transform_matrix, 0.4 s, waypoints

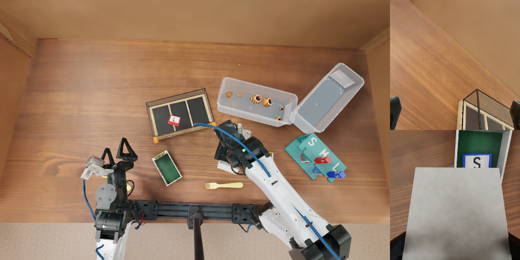R 220 -123 129, 7 -3 -100, -29 -96 1, 70. L 228 286 175, 95 25 -19, 31 -76 58, 94. Camera 156 9 862, 20 0 -98, 4 -100 0
right matrix: 0.954 -0.292 0.070 0.220 -0.290 -0.956 -0.031 -0.123 0.076 0.009 -0.997 0.129; gripper: 0.070
left matrix: -0.004 0.314 0.949 0.228 0.605 -0.755 0.252 0.286 0.796 0.576 -0.187 0.175; gripper: 0.094

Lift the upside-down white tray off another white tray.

right matrix: 0.889 -0.379 -0.257 0.210 -0.345 -0.924 0.167 -0.084 -0.300 -0.060 -0.952 0.157; gripper: 0.058
